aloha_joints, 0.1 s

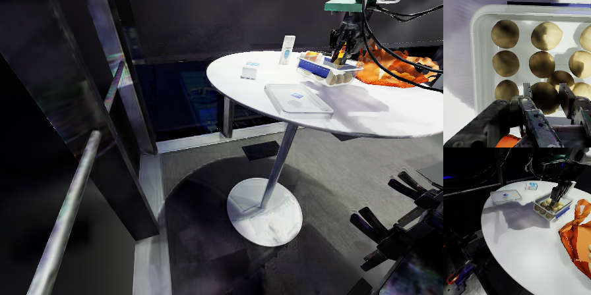R joints -11 37 -12 -85 10 119 75, 663 -249 74, -1 0 -100, 99 -16 -1, 36. Camera 300 522 226, 63 -44 -64, -54 -84 4
[-0.192, 0.643, -0.213, -1.483, 0.172, 2.073, 1.304, 0.40]

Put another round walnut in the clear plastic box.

[-0.194, 0.683, -0.213, -1.454, 0.181, 2.084, 1.328, 0.00]
